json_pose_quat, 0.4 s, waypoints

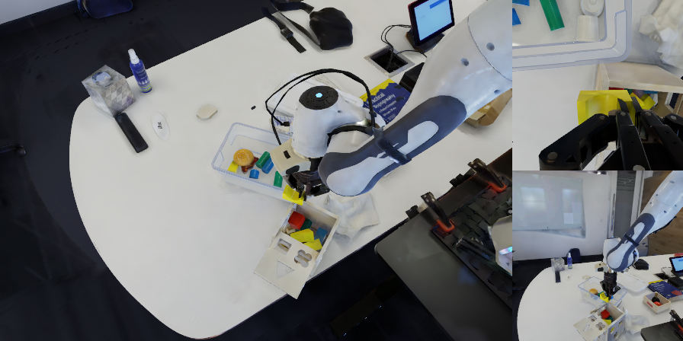R 401 365 192, -6 1 -100, -85 -52 5, 9. Camera 122 690 968, 45 -28 -85, -55 -84 -1
{"arm": {"position": [0.401, 0.365, 0.192], "rotation": [0.009, 0.873, -0.487, -0.029], "gripper": 0.009}}

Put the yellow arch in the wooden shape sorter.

{"arm": {"position": [0.347, 0.350, 0.203], "rotation": [0.038, 0.852, -0.520, -0.035], "gripper": 0.000}}
